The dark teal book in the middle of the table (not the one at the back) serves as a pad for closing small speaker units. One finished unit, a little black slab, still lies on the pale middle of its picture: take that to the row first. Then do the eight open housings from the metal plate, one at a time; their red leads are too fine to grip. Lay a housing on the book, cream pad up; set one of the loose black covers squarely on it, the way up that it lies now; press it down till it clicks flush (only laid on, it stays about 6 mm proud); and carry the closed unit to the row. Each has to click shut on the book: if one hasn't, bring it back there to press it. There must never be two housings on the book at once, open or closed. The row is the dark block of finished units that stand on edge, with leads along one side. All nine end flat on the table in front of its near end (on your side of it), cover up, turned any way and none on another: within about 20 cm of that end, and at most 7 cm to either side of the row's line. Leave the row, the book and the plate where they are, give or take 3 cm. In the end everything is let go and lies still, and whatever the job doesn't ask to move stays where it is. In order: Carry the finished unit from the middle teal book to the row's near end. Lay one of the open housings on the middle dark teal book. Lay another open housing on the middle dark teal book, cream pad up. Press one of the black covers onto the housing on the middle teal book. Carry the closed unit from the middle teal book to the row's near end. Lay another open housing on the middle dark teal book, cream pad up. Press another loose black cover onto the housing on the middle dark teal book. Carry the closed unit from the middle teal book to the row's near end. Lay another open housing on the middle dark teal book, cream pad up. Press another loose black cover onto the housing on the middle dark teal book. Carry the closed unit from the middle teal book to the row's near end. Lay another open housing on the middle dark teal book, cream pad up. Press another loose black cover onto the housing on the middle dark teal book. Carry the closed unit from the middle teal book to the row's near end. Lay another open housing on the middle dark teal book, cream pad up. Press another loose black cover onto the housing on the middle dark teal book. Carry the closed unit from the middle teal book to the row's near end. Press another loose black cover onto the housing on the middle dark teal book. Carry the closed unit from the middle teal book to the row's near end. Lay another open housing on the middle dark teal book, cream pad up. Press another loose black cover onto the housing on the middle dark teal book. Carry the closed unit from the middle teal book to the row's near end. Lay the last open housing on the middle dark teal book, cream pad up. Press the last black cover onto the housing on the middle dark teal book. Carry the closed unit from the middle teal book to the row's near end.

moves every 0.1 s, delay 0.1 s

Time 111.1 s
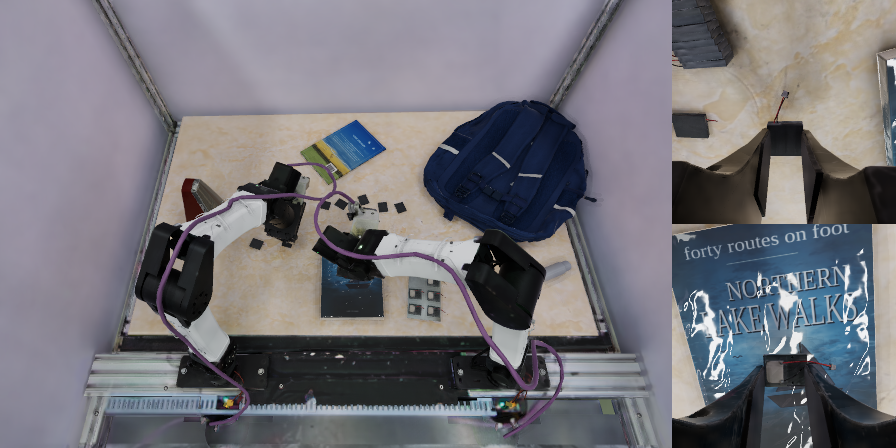C561 R505732349499581558598512485028 L465734372508595530597500475022

R483503495499505494490 L475526511494491502490
R497504494499503494490 L490520507495496502490
R501505495500502494490 L497517505496499501490
R501504496500501495490 L500516503496500501490
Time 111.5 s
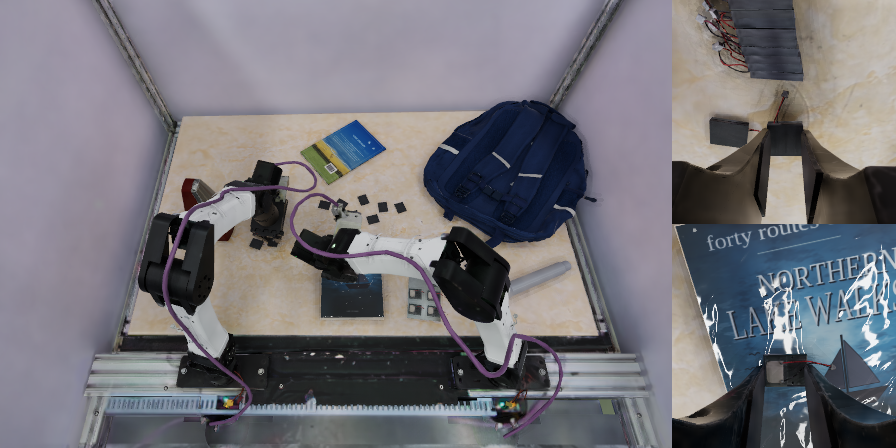C561 R499735349505583556598507481028 L456740375503597525599501485022

R501506496500500495490 L500515503496500501490
R501507495499500495514 L500512504497500501515
R501507495499500496512 L500510504498500501515
R501505496499500496510 L500505506499500501513
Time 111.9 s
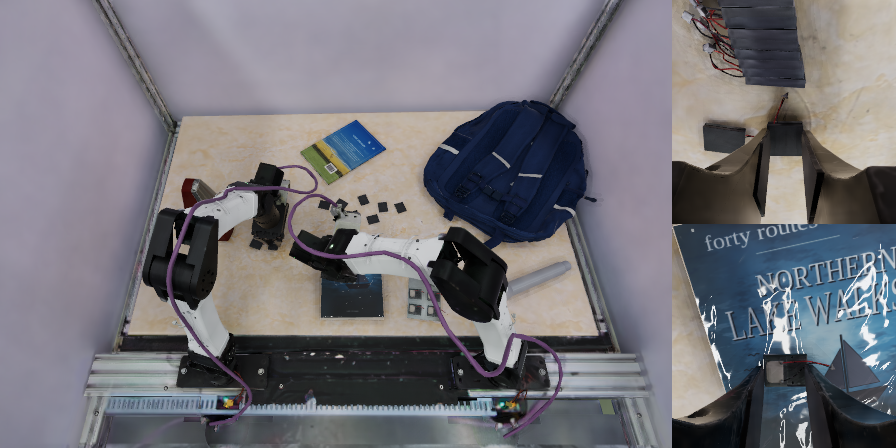C561 R498735349506583556598506480034 L456743374502597522599501485028

R503503496499500496500 L500502507
R503498496500500497500 L501497508502500500500
R502494497500500499500 L501493510503500500500
R510479496503500503500 L503482514507500499500
R518464495505499507500 L505472518510500498500
R536463490506498508500 L518464529512501497500
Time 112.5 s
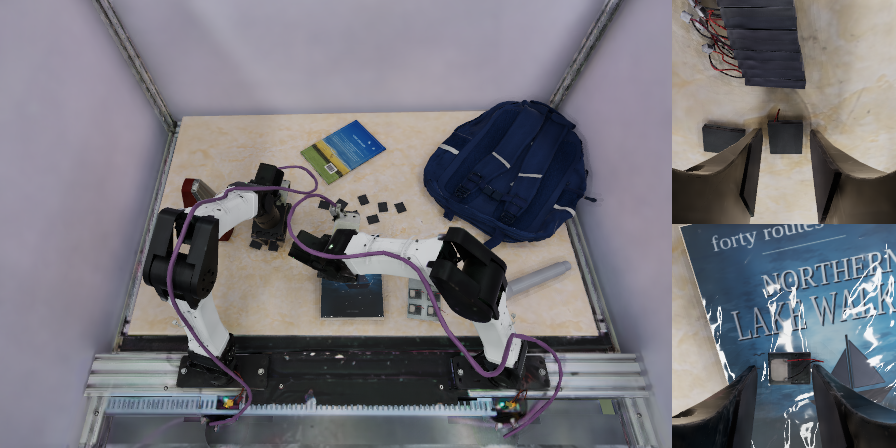C561 R499735348506582556598507480039 L456742374502597523599501485035

R543463491507497510500 L529462539512502497500
R550475491507496509500 L544470549508504498500
R555487492506495507500 L553483550503505499500
R557499490505494504500 L555506546495506502500
